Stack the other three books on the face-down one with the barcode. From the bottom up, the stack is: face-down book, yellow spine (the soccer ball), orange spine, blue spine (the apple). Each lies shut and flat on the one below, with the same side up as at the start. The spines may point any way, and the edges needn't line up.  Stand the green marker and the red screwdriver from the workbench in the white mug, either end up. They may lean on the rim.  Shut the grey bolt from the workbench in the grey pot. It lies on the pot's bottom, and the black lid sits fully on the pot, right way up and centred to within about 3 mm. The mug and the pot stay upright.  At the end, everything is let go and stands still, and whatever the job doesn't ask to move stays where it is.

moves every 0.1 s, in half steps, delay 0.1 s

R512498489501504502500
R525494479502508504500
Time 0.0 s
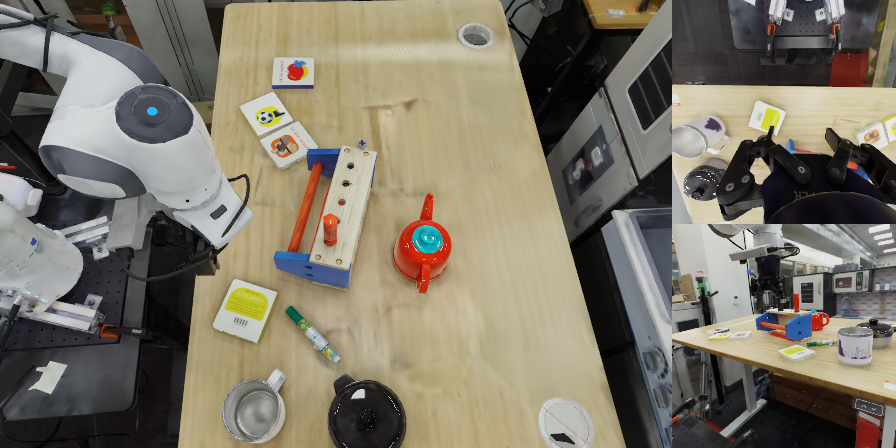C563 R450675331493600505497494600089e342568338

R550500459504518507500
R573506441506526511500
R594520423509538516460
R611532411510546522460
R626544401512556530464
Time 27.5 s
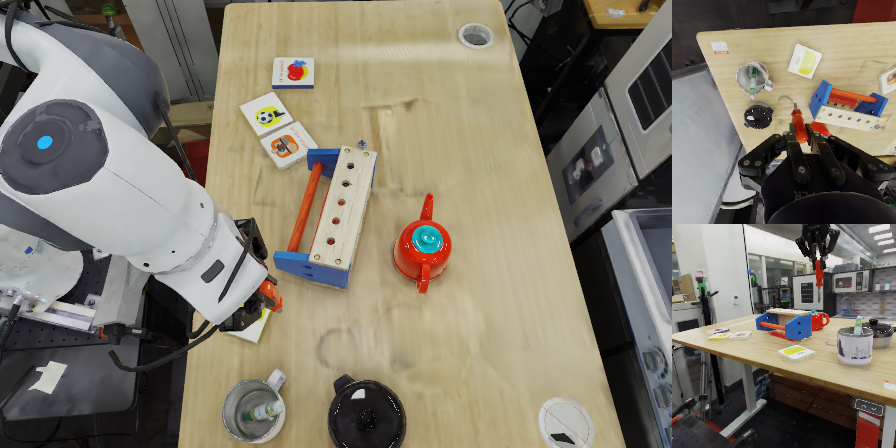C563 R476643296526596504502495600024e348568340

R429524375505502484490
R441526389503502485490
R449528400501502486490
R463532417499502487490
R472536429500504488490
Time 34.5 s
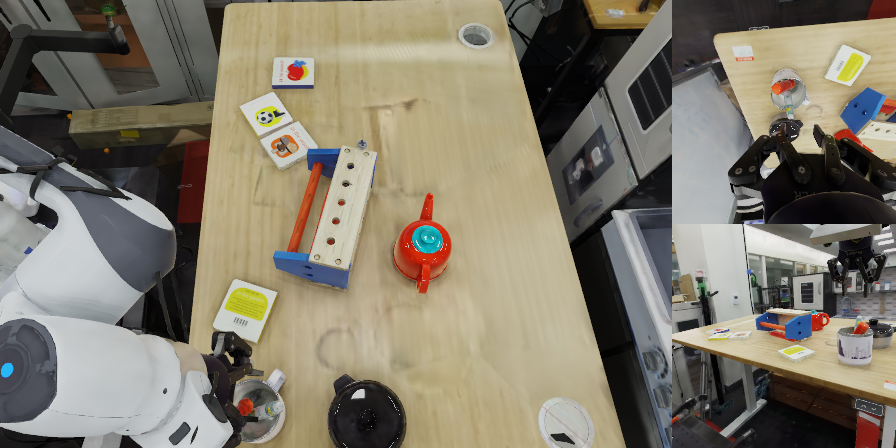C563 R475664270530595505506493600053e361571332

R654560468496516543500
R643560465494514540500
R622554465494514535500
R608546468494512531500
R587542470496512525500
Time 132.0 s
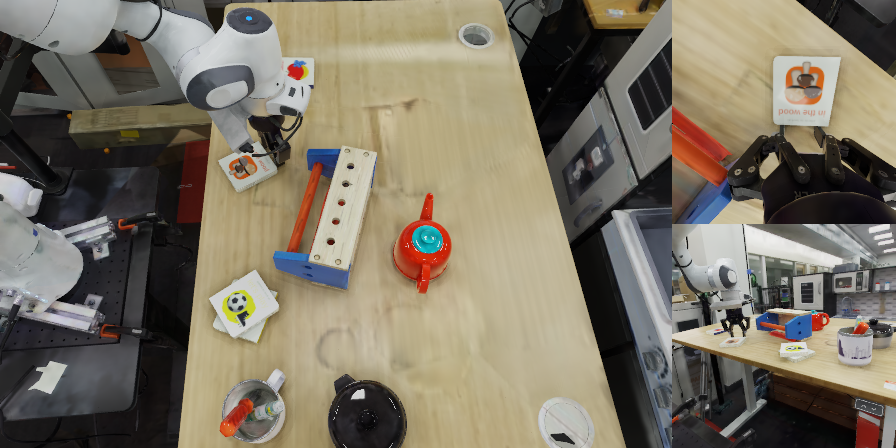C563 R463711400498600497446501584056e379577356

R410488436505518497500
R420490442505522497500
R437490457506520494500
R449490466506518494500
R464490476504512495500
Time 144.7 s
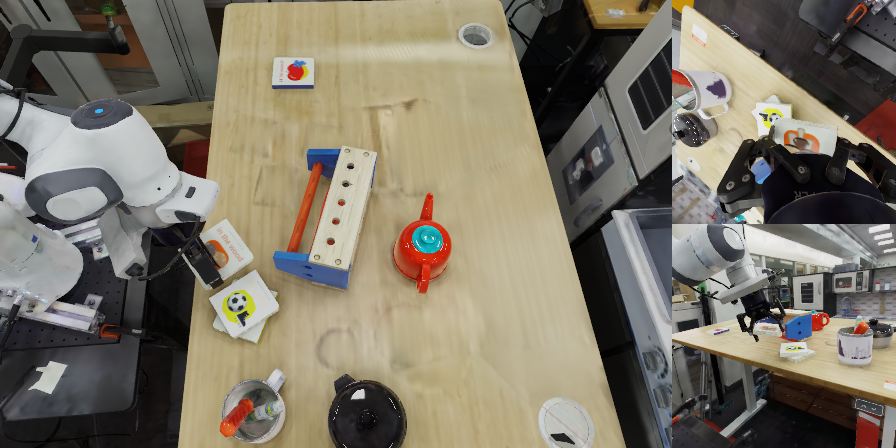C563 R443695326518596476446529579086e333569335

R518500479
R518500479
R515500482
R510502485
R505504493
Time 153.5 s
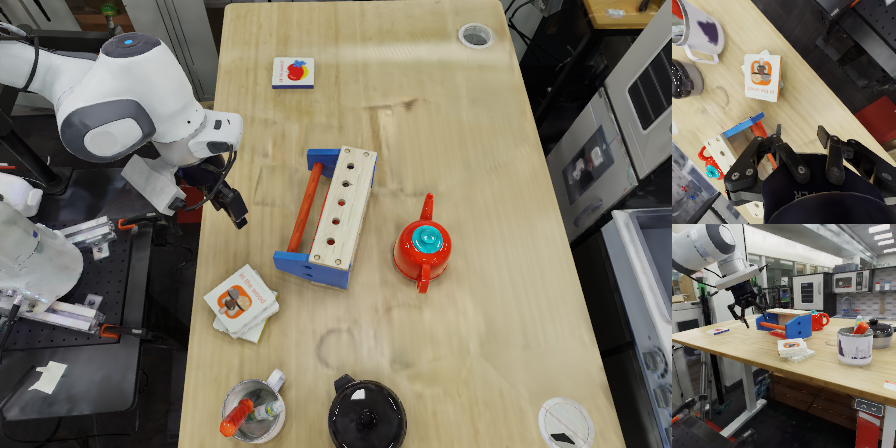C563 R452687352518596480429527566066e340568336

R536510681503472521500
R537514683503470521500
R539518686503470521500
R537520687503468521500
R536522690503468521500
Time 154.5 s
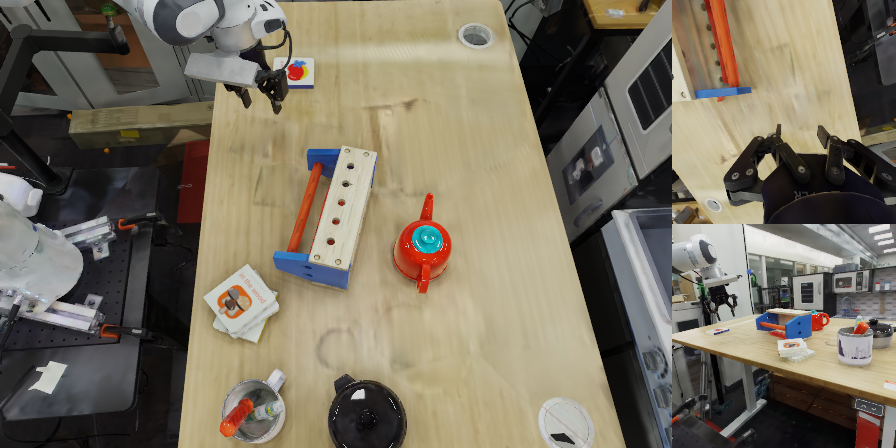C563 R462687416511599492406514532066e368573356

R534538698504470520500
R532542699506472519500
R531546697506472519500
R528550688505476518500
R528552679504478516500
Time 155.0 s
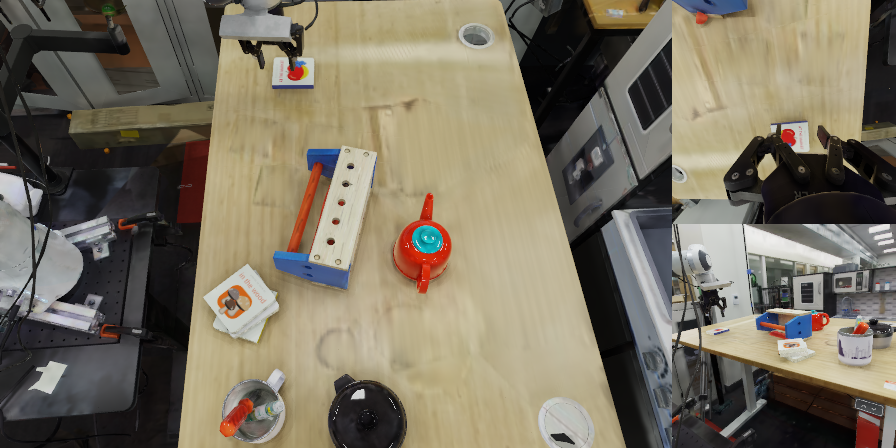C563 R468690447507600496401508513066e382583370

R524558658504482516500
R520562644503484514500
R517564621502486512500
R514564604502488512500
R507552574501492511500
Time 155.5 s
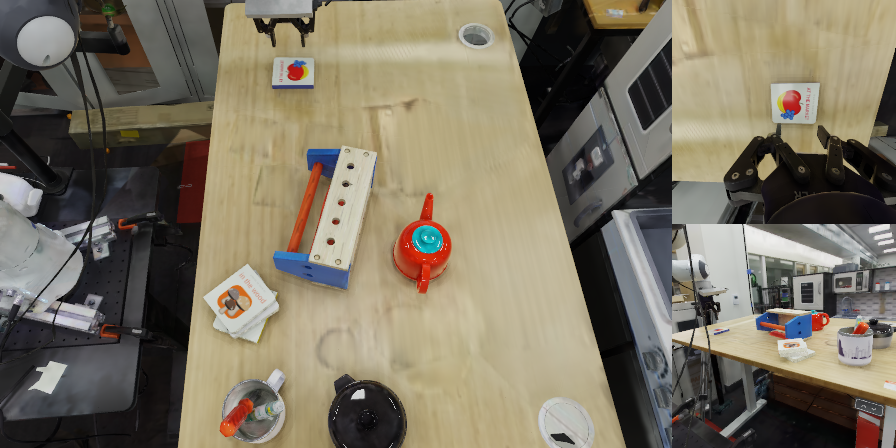C563 R472697471504600499400504502066e393598383

R503538551500496509500
R498526533499498507500
R492518523499498507500
R488516520499498507500
R486518517499498507500
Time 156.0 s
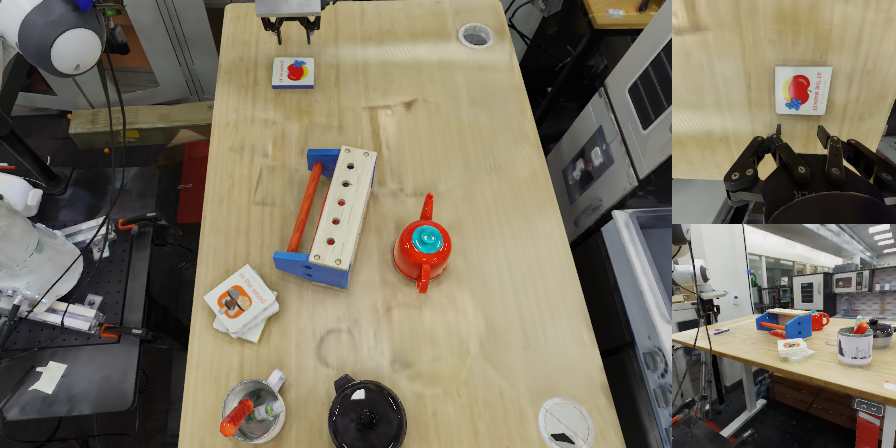C563 R474700476503600500400503500066e396605387

R489518517499500507500
R493514516
R497506511
R501500506
R501494502
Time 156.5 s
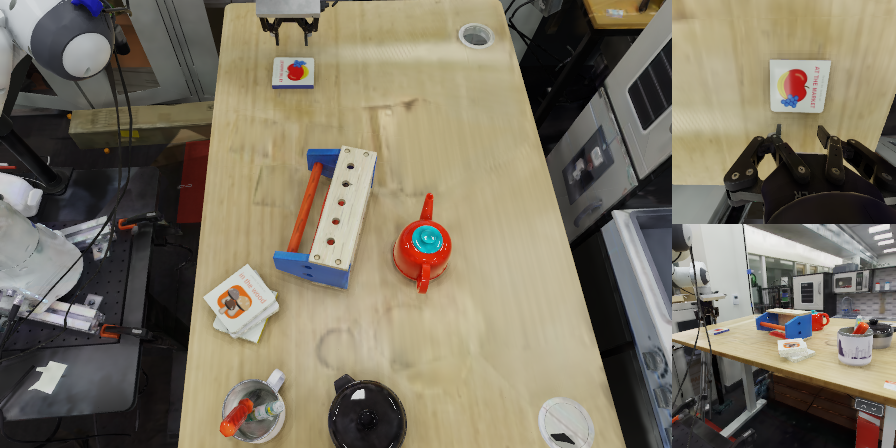C563 R472703479499600499400499500066e397608389

R501494497
R500496496
R499498494
R497500495
R497500495
R499500494
R497500495
R497500495
R497500495
R497500495
R499498494
R500498496
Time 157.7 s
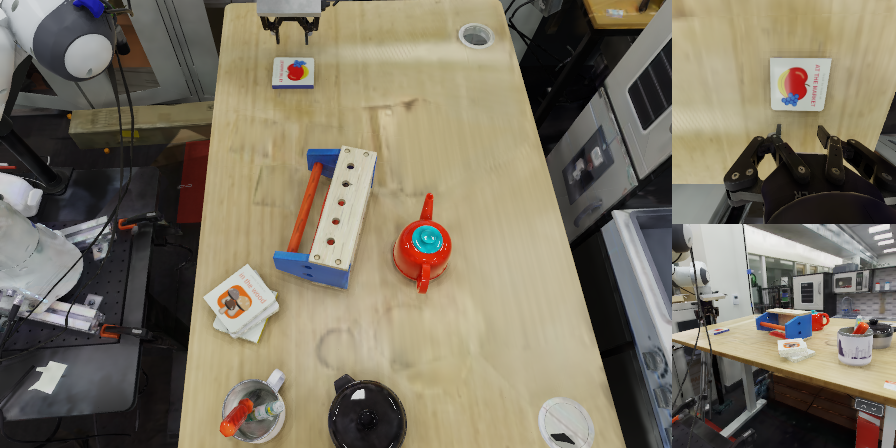C563 R473703479499600500400499500066e397609389

R500496496
R501496497
R499496498
hold
hold
hold
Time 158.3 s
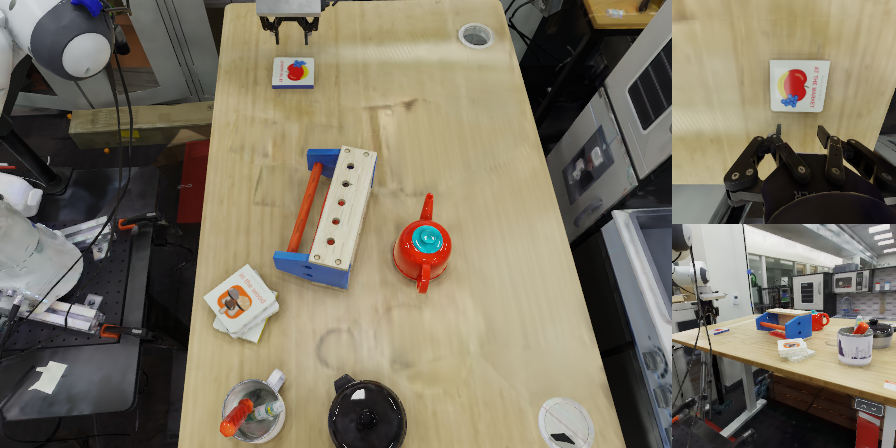C563 R472702478499600500400499500066e397608389

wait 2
R503512496
R504522491501498497500
R506532490
R507538492
R505536497
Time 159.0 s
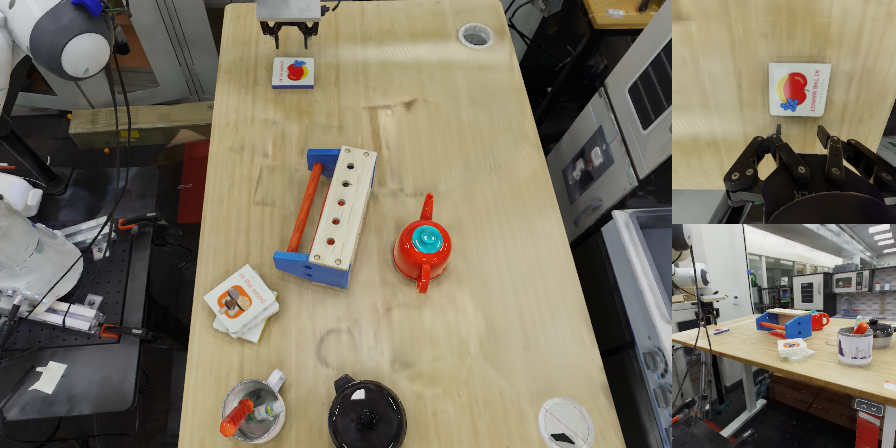C563 R472705477499600499400499499066e397608388

R505534502
R506524506
R508516510
R509510511
R510508510
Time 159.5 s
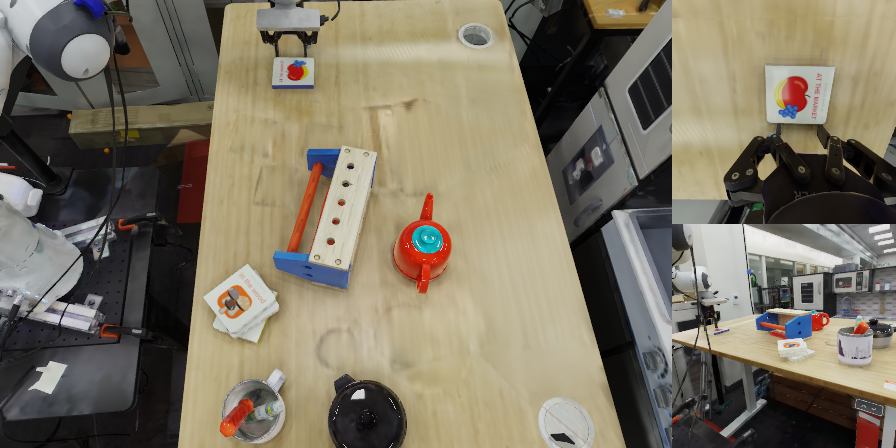C563 R472709475499600499400499499066e398608388

R510506510
R510506510
R509508509
R507508508
R505508504
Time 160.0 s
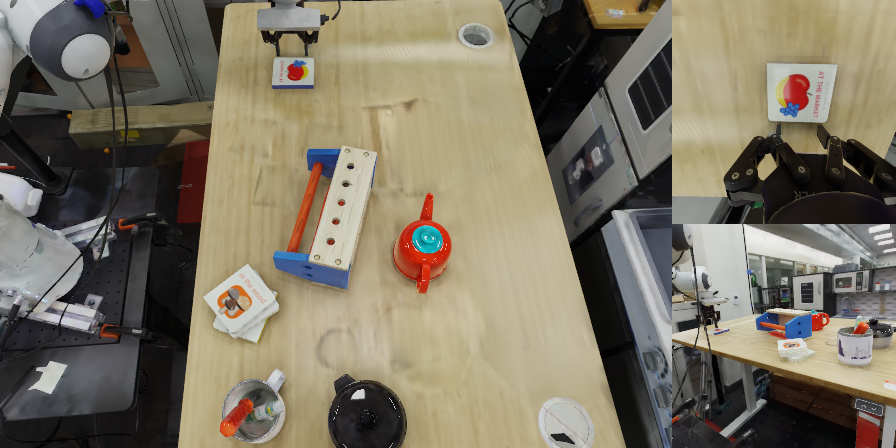C563 R472709476499600500400499499066e398608388

R505506504
R504502503
R504498503
R502496504
R502496504
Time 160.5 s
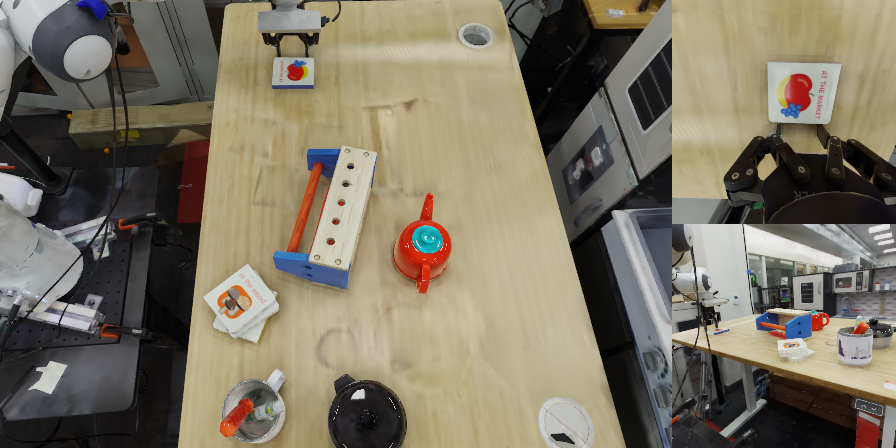C563 R473710476500600500400500499066e398609388

R502498504
hold
hold
hold
hold
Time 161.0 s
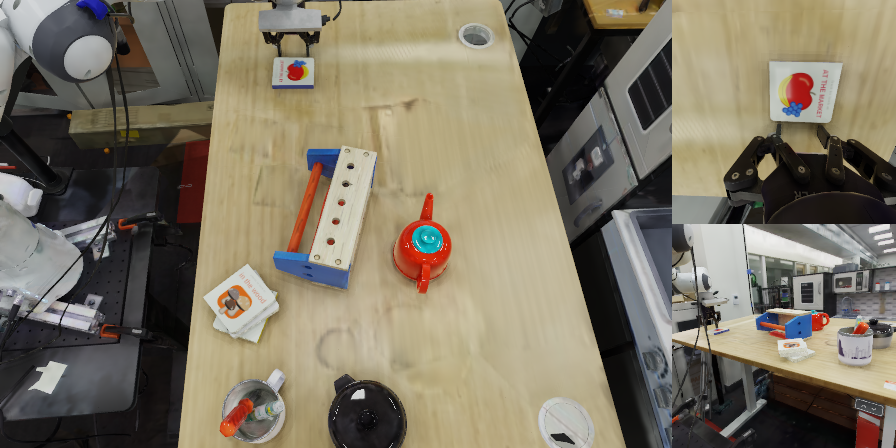C563 R473710477500600500400500499066e398609388

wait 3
R499498489
R499500478
R502500462499508503500
R506500444499514503500
R505498422499526503500
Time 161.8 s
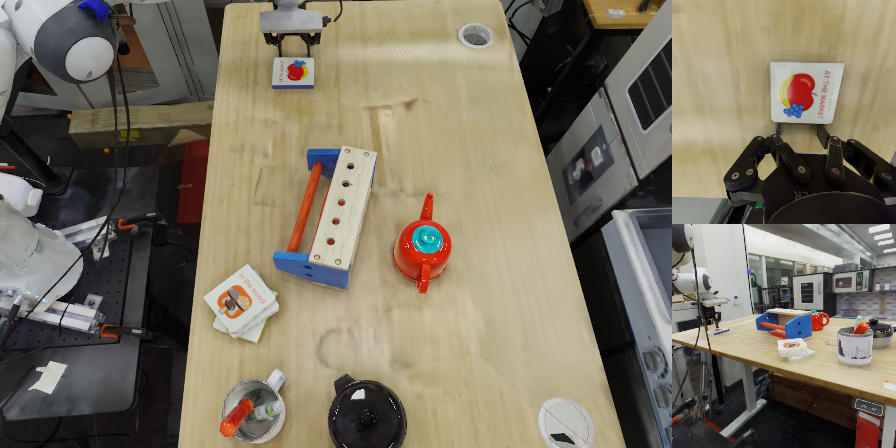C563 R474711476500600500400500500066e398609388

R501496403500536500500
R494492394500544500500
R485488387503550501500
R475488384503552501500
R466490381503554501500
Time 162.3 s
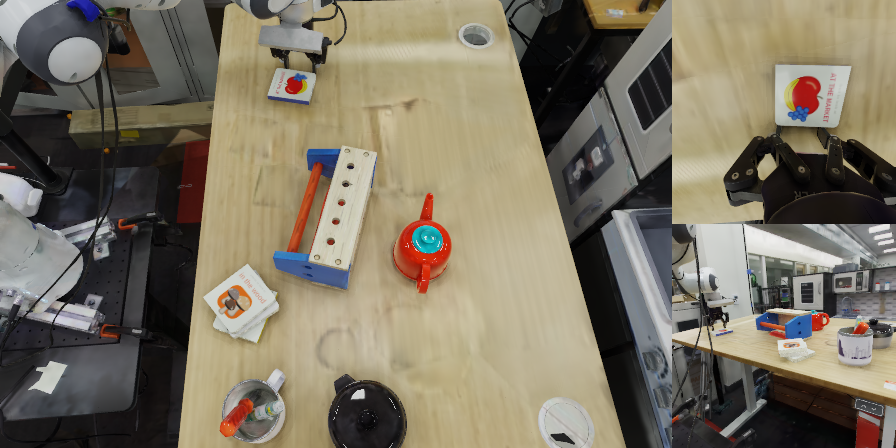C563 R478712462500600499402500521066e398603383

R458490382503554501500
R451488386503554501500
R441490389503546501500
R432488394503538501500
R422488397503522501500
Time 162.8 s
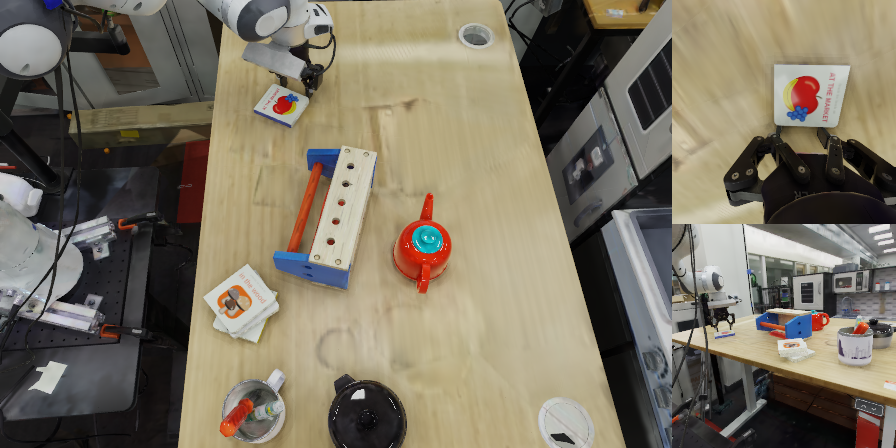C563 R475712446500600499412501548067e394594376

R417490395503508501500
R414488394503498501500
R414490390503492501500
R417490388504488500500
R417490386505488502500
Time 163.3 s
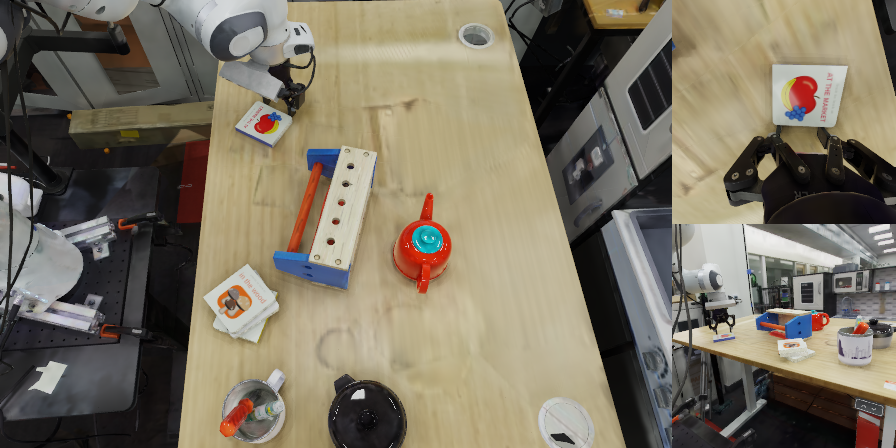C563 R465712432500600498413501549066e386584369

R419490387505488502500
R421490386504486500500
R424490387504486500500
R425490389506486499500
R426490388506486499500
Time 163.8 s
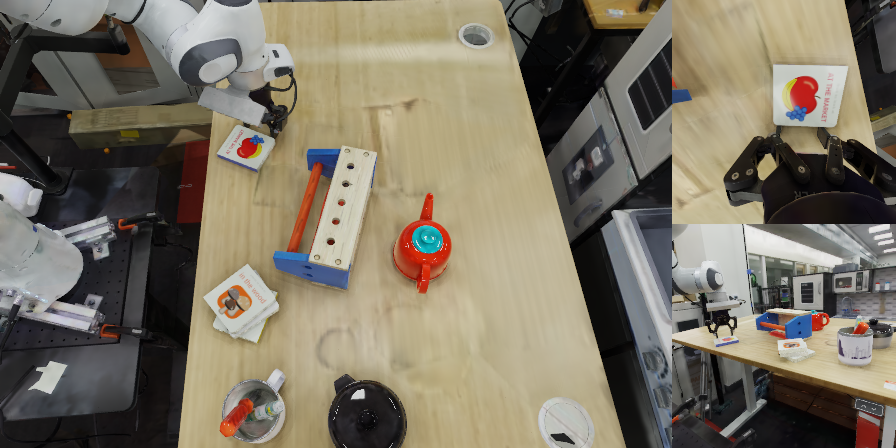C563 R456712415499600497408500540067e378577361

R428490387506486499500
R432490385506486499500
R434488385505488497500
R439488385505488497500
R440488387505488497500
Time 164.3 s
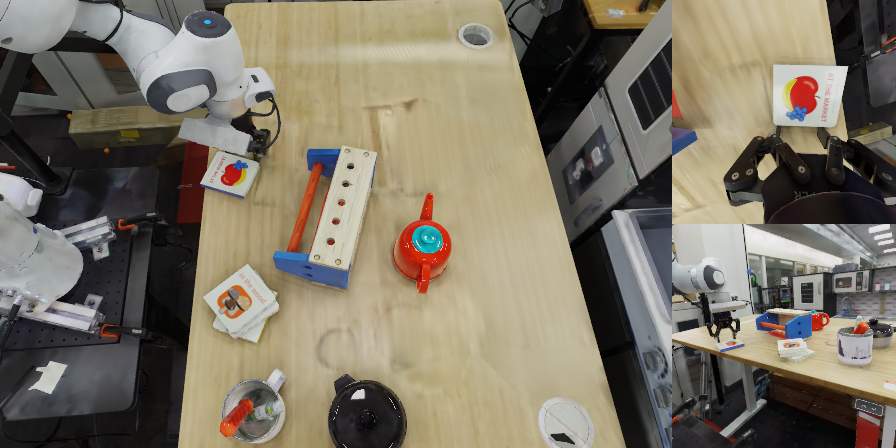C563 R448712398498600498405499530066e369572353

R443490388505486497500
R444490390505486497500
R449492400505488497500
R452492410507488496500
R459492429507490496500
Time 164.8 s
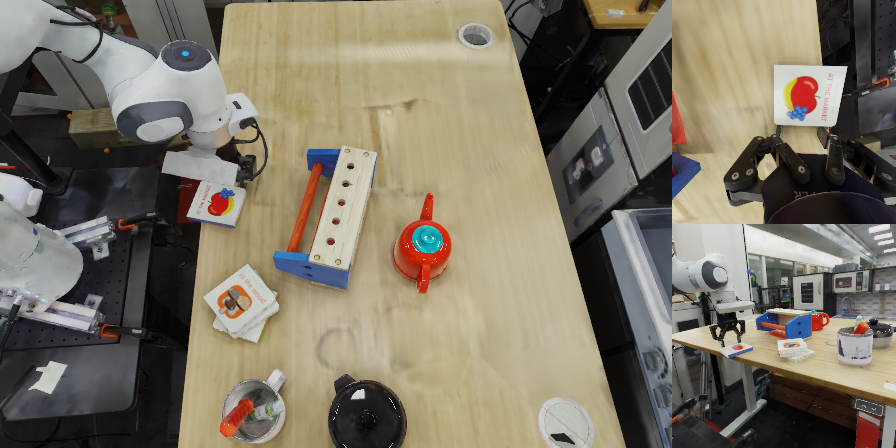C563 R442711381498600497402499520066e361570347

R464494442507492496500
R470494462505496497500
R475496475505500497500
R479496482505502497500
R480496484505502497500
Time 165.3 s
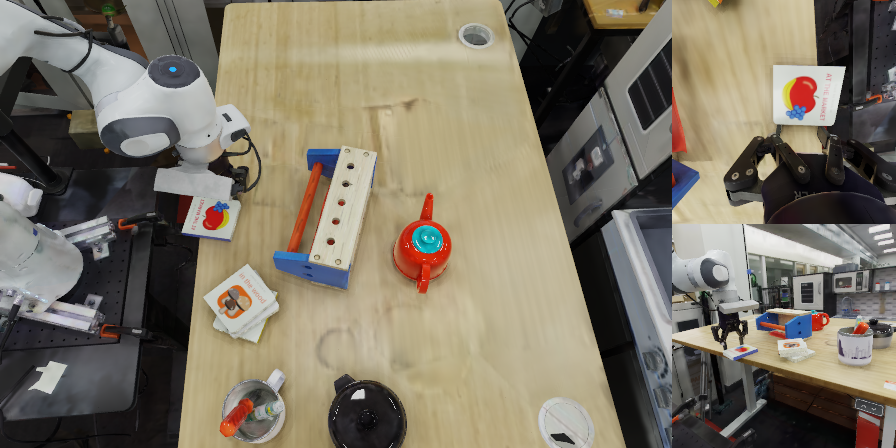C563 R439711374498600498401499515066e356569344

R480498484505502497500
R480498484505502497500
R481496486505502497500
R485496490
R491496496
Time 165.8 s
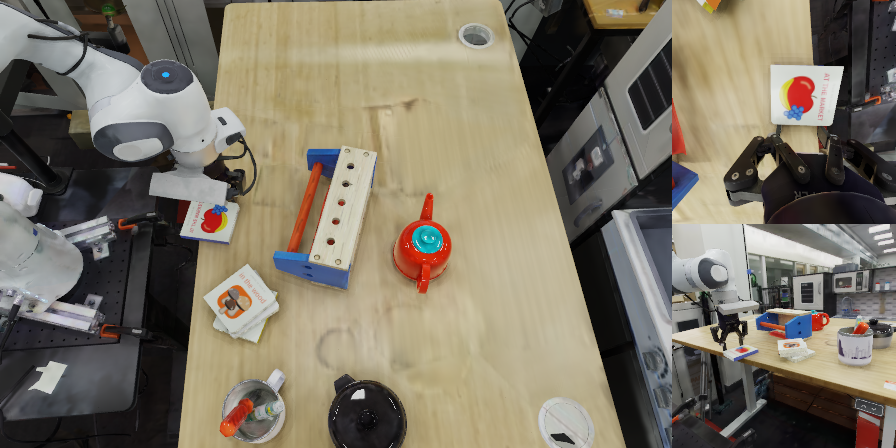C563 R438711373499600499401499515066e354568343

hold
hold
R504502503
R505504502
R505504502
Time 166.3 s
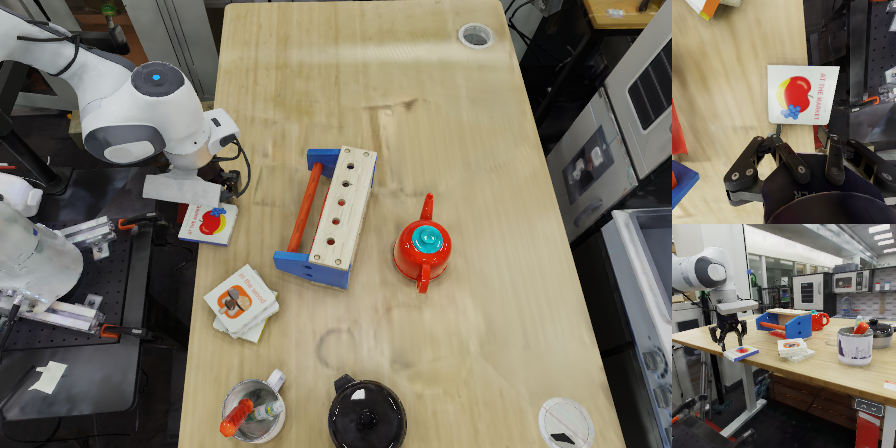C563 R436710372500600500401500516066e352568342

R505504502
R505504502
R505504502
R505504502
R505504502
R505502502
R504502503
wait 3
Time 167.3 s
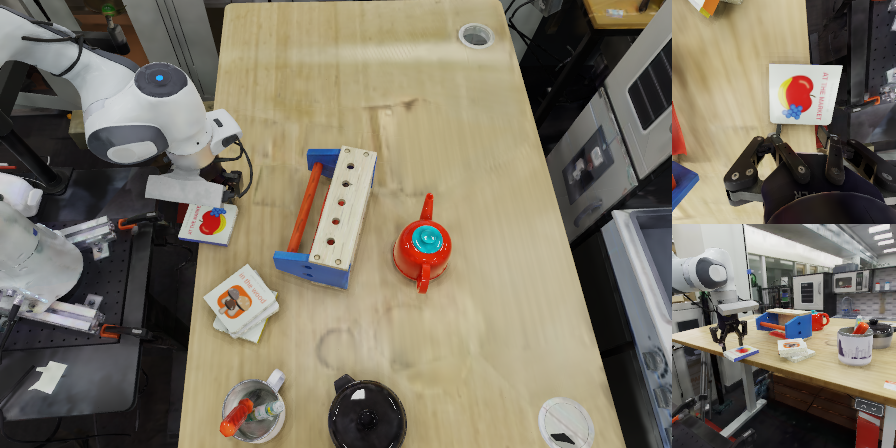C563 R437710372500600500401500516066e353568343

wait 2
R499482507
R500466512
R497454511504516500500
R489444506510530501500
R476444490517550502522
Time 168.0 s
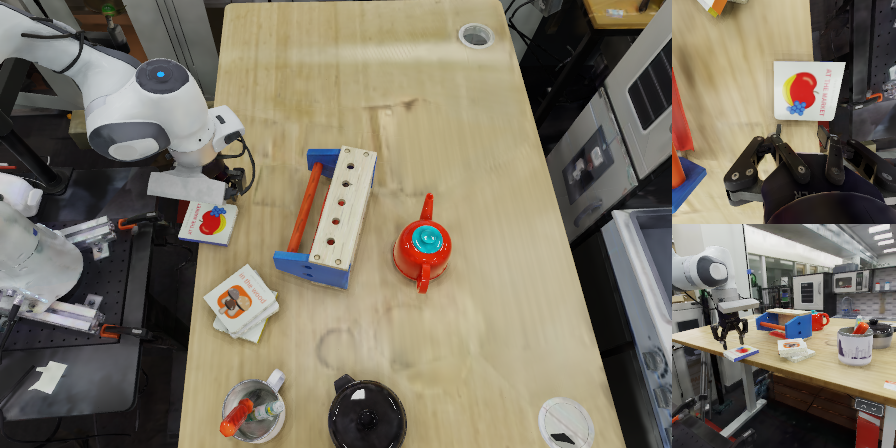C563 R439709373501600501401501517066e353568343

R468446474523564504522
R459456459529576507519
R451466449533582509510
R447474449535586513500
R447480454534586516500
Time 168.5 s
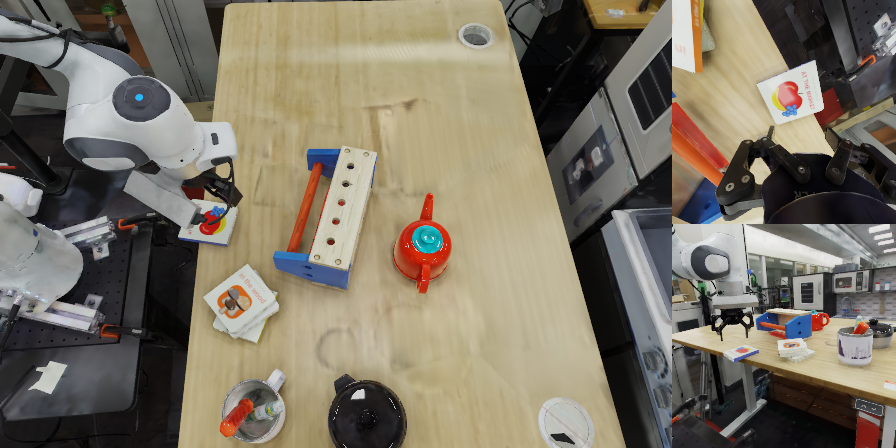C563 R438701369503598518417493556089e343568337

R447484458536584519500
R447486463538584523500
R448490465538580527500
R452492467539578529500
R454496471537570530500
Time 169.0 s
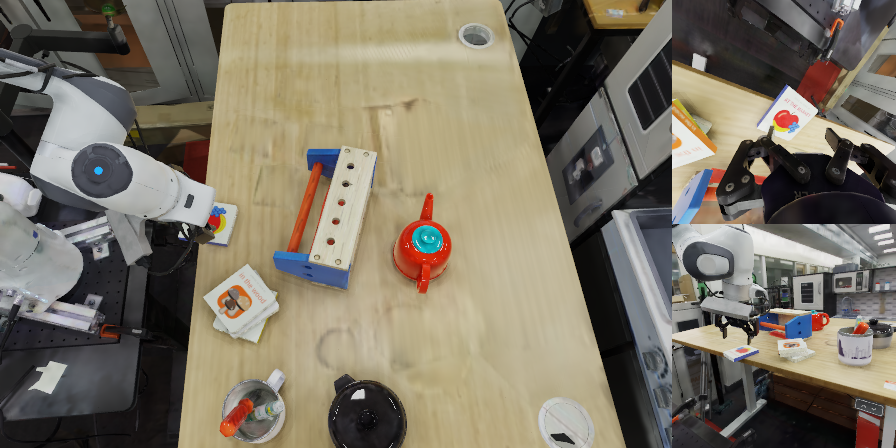C563 R433700360507593536458470586089e334569332

R457498476535566531500
R460504481533556530500
R463510486530550529500
R469516497526542527500
R472522504522534524500
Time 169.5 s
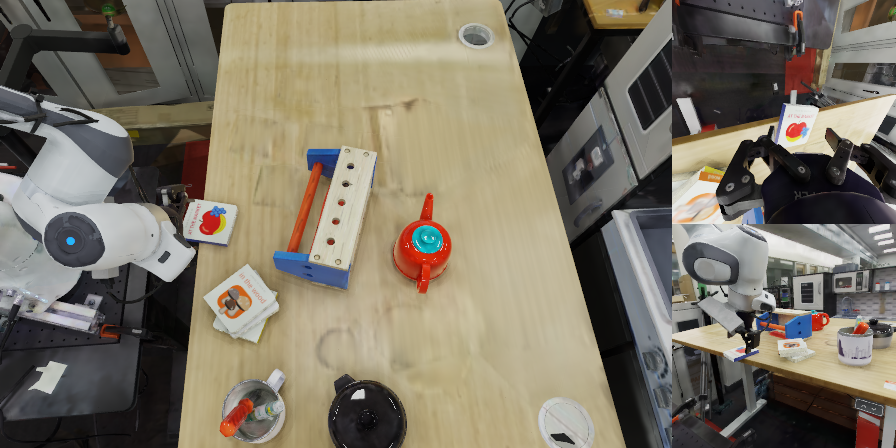C563 R429702353510586551498449586089e332570330

R477518508517522518500
R481512511510512515500
R482506512508506510500e507498508
R485500515507502508500
R487498514506502506500
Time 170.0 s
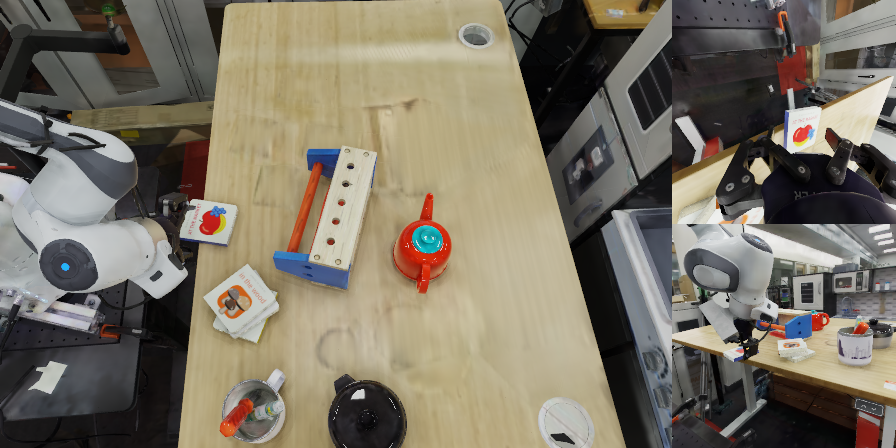C563 R428704352511583555511444582089e335569330

R486498512504500507500
R489498509503500505500
R491498505
R495500503
hold
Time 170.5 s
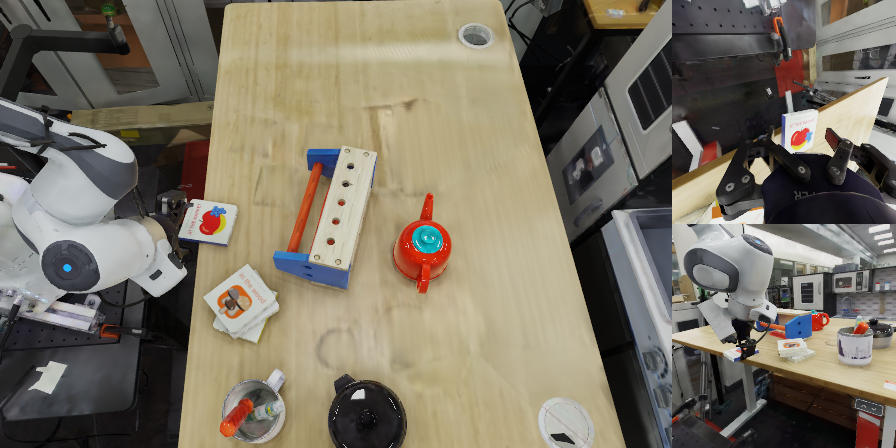C563 R426704354509582557513443581089e335569331

hold
hold
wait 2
R501512511
R501522522500504500500
R505534534
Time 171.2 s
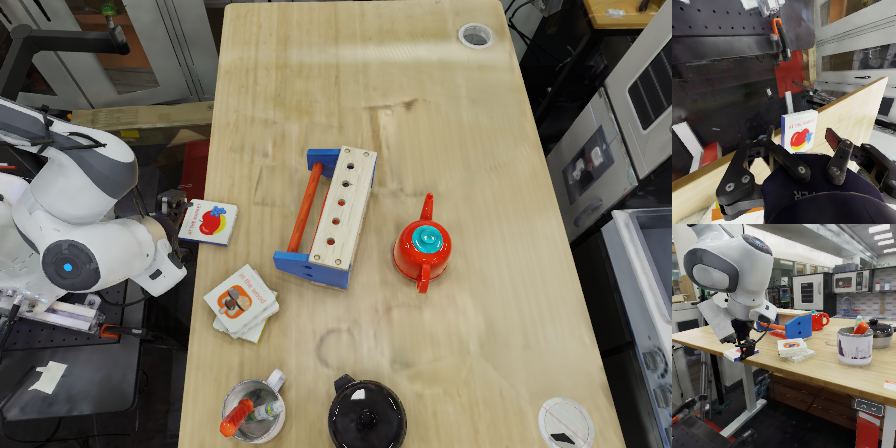C563 R426704354509582557514442580089e335569331

R508544539
R508540527494500497500
R509542520492498498500
R511538517492498498500
R513534516493498495500
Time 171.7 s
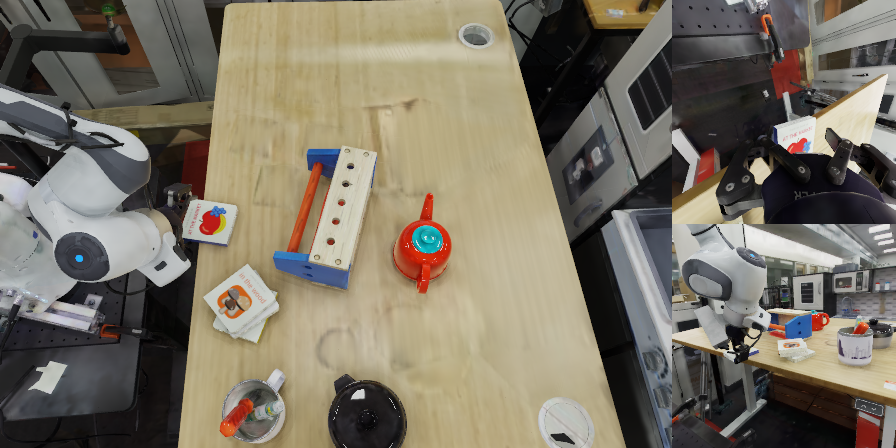C563 R426709361509581558517441579089e341569332

R517530514491498496500
R517528511488498495500
R518522508486498496500
R517520506486498496500
R517518506485498497500
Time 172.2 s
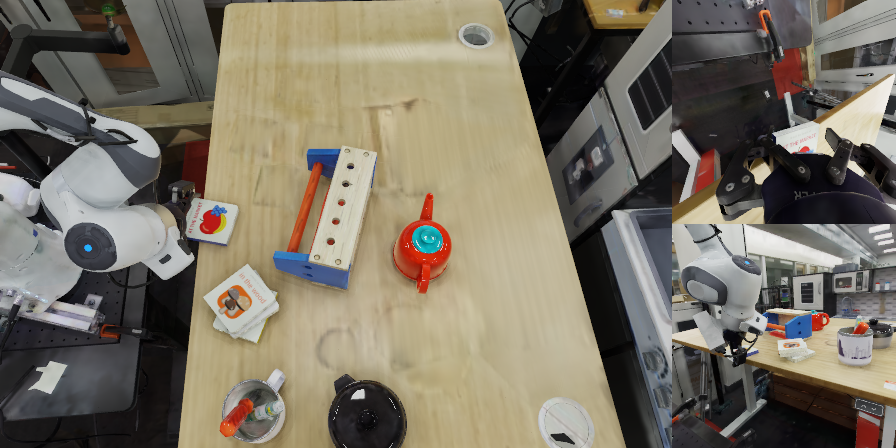C563 R426712364509582557517442580089e346568333

R518516504483498498500
R517514502483500498500
R516512500484500500500
R513512499484500500500
R514512497484500500500
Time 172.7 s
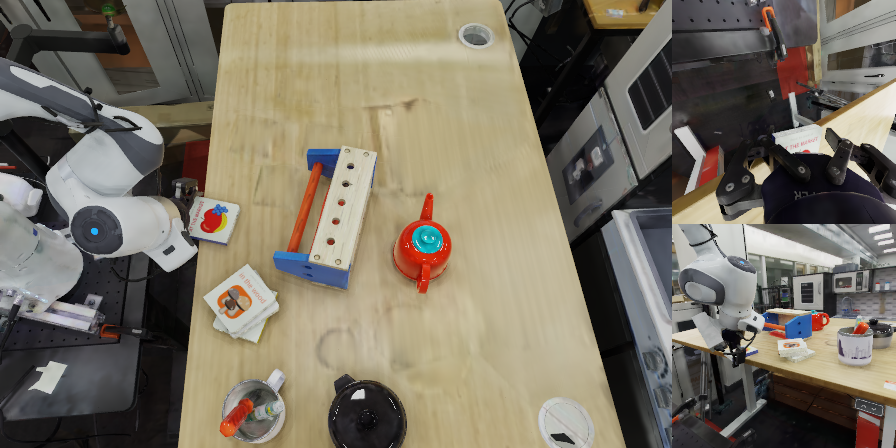C563 R426714366508585552516447583089e348568335

R514512497481500499500
R512510498484498500500
R511508496487498498500
R511506496490498499500
R512506493492500498500
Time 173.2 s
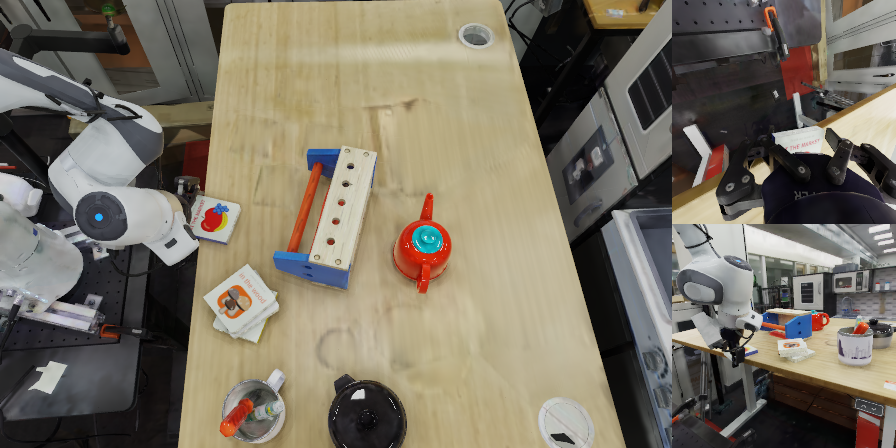C563 R426715366507588548517452586089e349568336

R512506493492500498500
R511506496494500497500
R507504496
R504502498
R503502496
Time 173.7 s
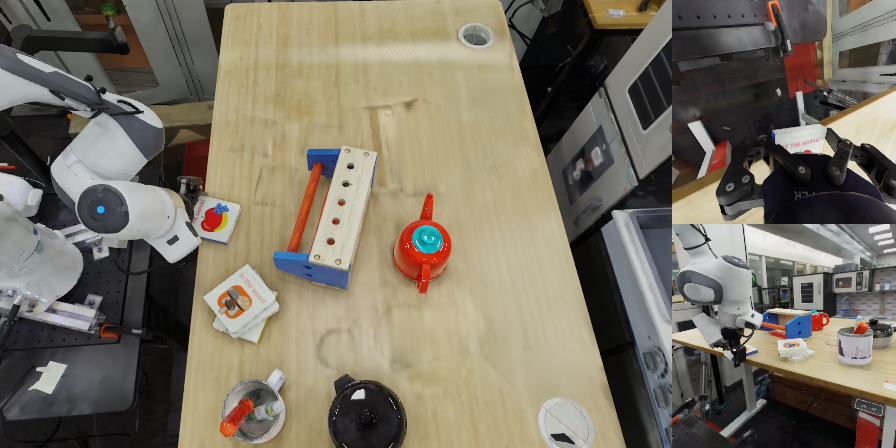C563 R428716366508589544516455588089e350568336

hold
hold
R500498500500500500460
R498498501500498500460
R498498501500498500460
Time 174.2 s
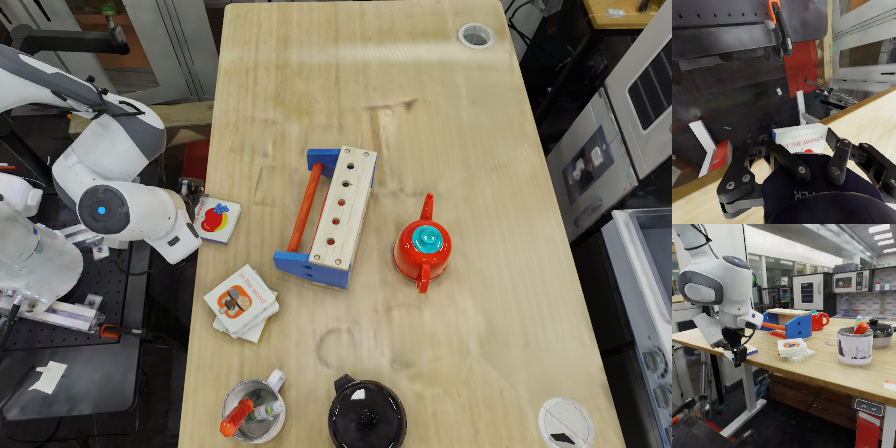C563 R428716365508589544517455588086e350568336

R498498501500498500460
R498498501500498500460
hold
hold
hold
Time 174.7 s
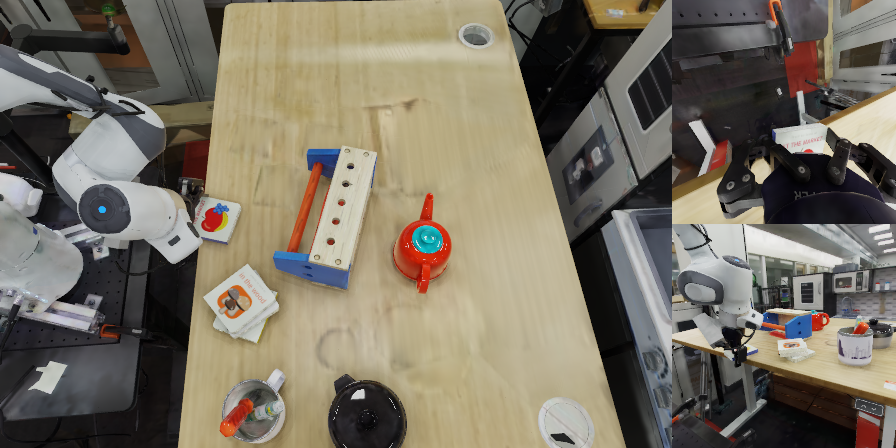C563 R428716365508589544516455588086e350568336

hold
hold
hold
hold
hold
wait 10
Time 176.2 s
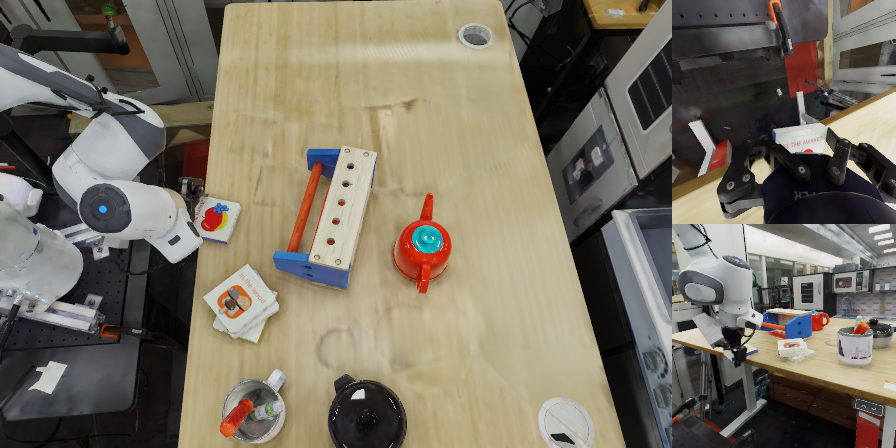C563 R428716366508589544516455588086e350568336

hold
R497482499
R495466498
R491438500
R488414502
R487396493503506496490
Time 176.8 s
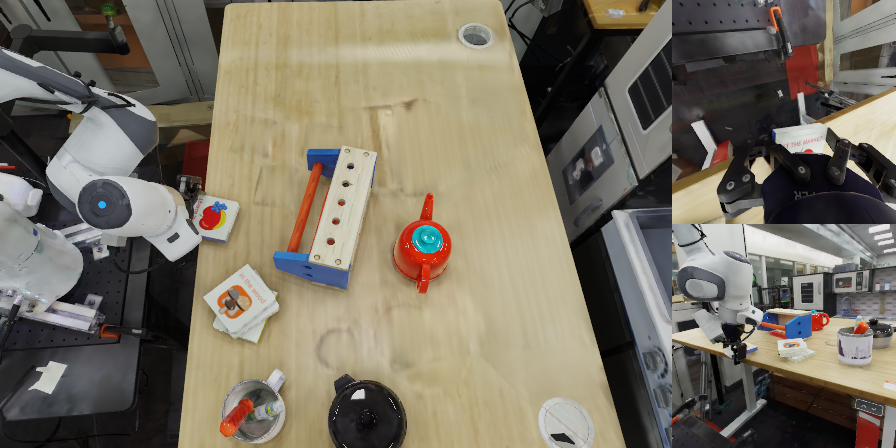C563 R428712365506590543516456589086e344568335

R490388485501510497490
R504396450497520499490
R521408418494528501490
R537430386490538503490
R553448368489542506490
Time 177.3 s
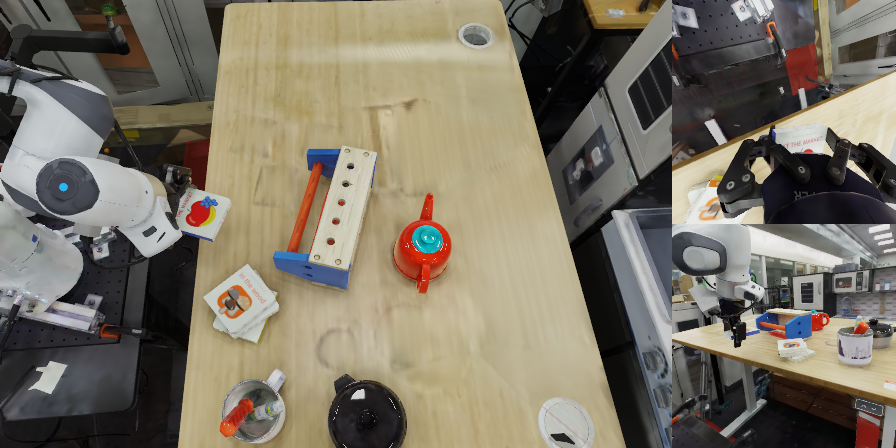C563 R428696359509591541523458588086e323571335

R562464365490544508490
R567478369490544508490
R567490378491540509490
R567500385493536508490
R567510394495530507490
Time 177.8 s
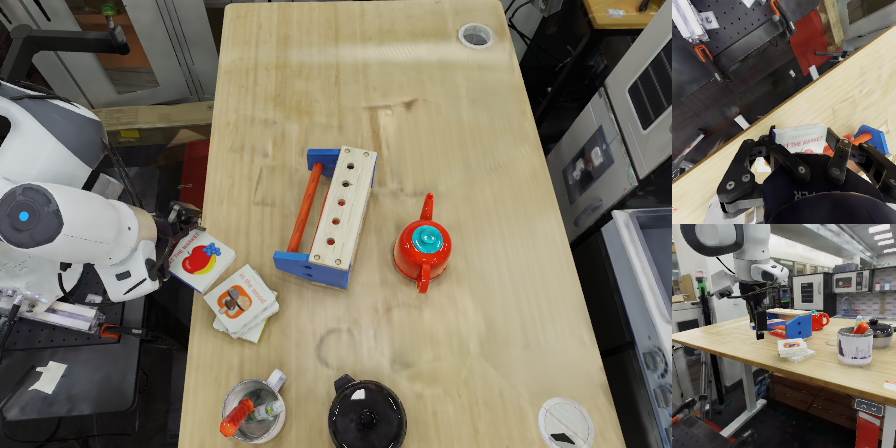C563 R436688332518594529550466580086e322571341

R568516400494526506490
R564526412495520503490
R560532423495516503490
R548528446496510502490
R539520467498506501490
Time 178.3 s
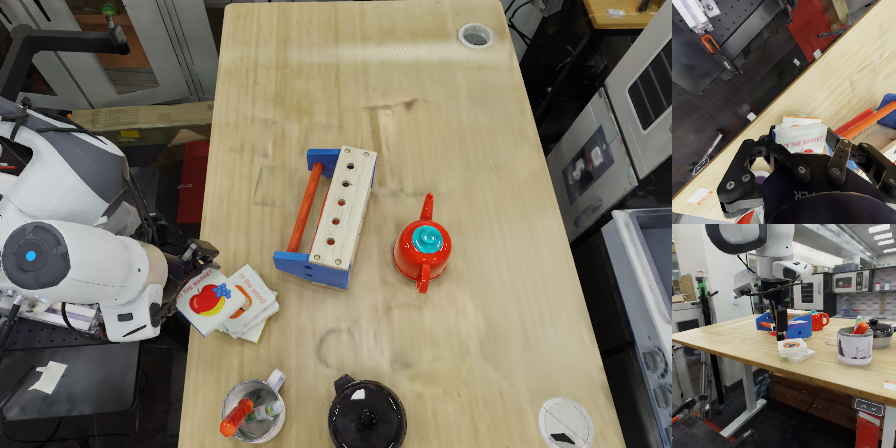C563 R442690317519595524562469572086e333569340

R533514482
R530508488
R526504490
R526504490
R524506494
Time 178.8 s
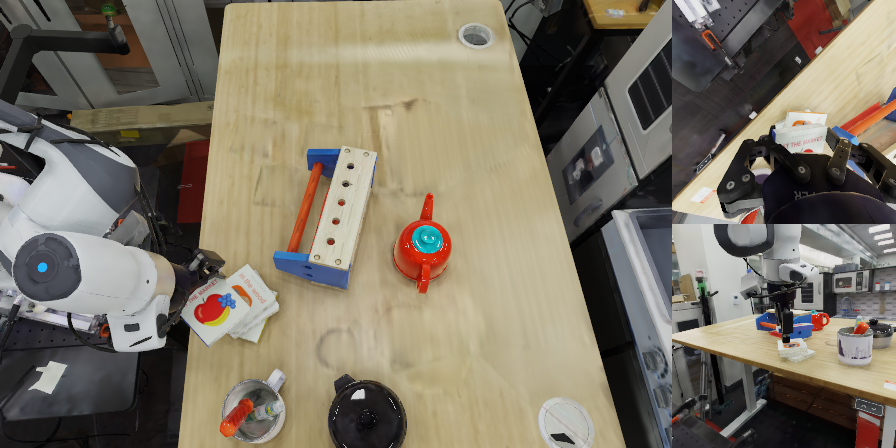C563 R444691314519595523563470571086e338568339

R518506499
R514506504
R508502507
R503500505
R499498503
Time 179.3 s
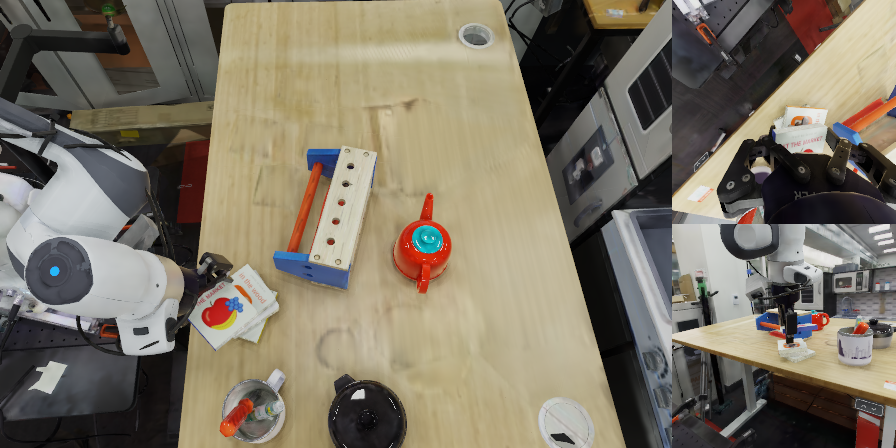C563 R447692313519595523564470571086e341568338

R496496502
R496496500
R496496502
R496496502
R496496502
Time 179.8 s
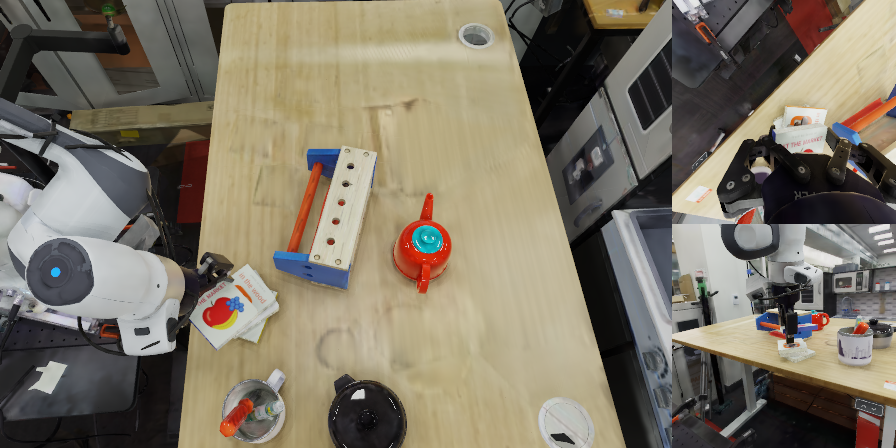C563 R447693313519595523564470571086e341568338

R496496502
R496496502
R496498502
R495498503
R495500503
R494502501
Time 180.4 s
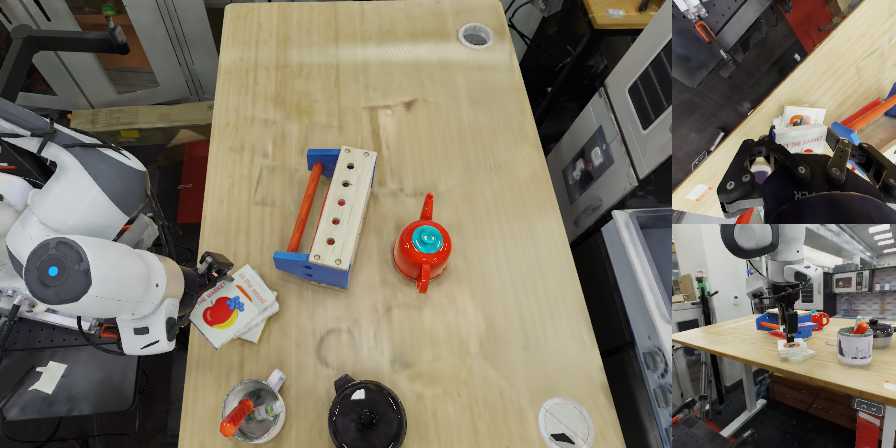C563 R447692313520595523563469571086e341568338

R494502501
R496502500
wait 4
R502510504
R504520507
R507530512
